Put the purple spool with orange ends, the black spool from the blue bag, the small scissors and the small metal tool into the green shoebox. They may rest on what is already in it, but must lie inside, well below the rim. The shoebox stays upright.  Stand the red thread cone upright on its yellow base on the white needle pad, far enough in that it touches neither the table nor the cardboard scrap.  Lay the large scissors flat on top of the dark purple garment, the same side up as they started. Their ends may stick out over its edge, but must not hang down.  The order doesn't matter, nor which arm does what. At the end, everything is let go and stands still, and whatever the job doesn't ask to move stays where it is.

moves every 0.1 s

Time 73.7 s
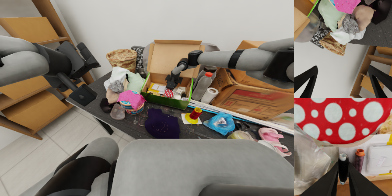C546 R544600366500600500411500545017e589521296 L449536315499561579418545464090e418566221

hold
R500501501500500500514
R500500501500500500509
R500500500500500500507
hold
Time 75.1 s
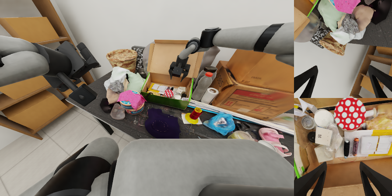C546 R546576362499600501410499543059e592509288 L449536315499561579418545464090e418566221

R528492471501497499523
R523498472501497500511
R523498473501497500500
R524495473502496500500
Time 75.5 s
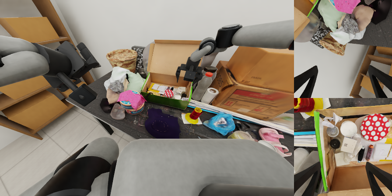C546 R557574349500600501408499538081e600504276 L449536315499561579418545464090e418566221

R523497473502496499500
R523498473502497499500
R523497472502496500500
R523497474502496500500
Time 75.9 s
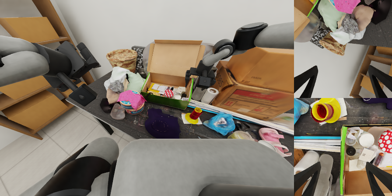C546 R566573338501600503406499533081e606502264 L449536315499561579418545464090e418566221

R523498474502497500500
R522499471501496500500
R522499472501496500500
R523500474502497500500
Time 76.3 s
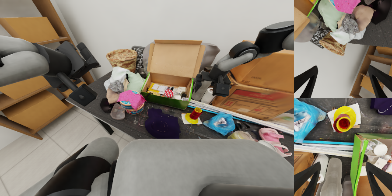C546 R574573329501600504404499529081e609501253 L449536315499561579418545464090e418566221

R523501472502497500500
R523501472501497500500
R522501473501496500500
R522503473502496500500
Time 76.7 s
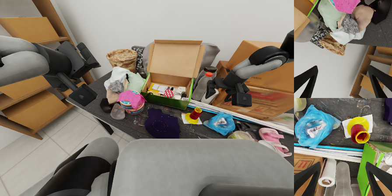C546 R583574318501600506403499524081e611501241 L449536315499561579418545464090e418566221

R522504473501497500500
R523503473501497500500
R523503473502496500500
R522504473501496500500
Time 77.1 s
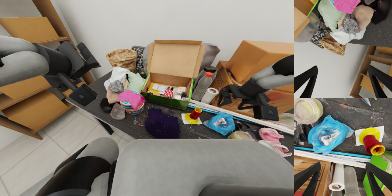C546 R594576306501600508402499518081e610502228 L449536315499561579418545464090e418566221

R522505474501497500500
R523505474501496500500
R523505474501496500500
R523504475501497500500
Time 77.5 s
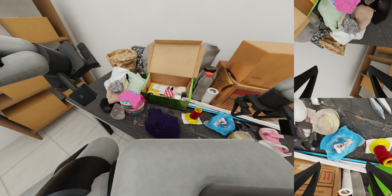C546 R604578296501600510401500512081e609504218 L449536315499561579418545464090e418566221

R523505474501497500500
R522505475501497500500
R520506474501496500500
R519506472502496500500
